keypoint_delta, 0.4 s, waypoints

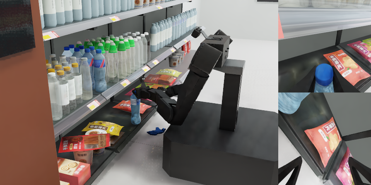R 118 811 2085, -85 46 24, -24 -76 60, 87. L -26 707 1962, -63 16 76, 77 -2 64, 28. Camera 950, 0 34 94, 100 0 0

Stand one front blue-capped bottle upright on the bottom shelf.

R503499501502505499500498504 L473504529478493484521491520
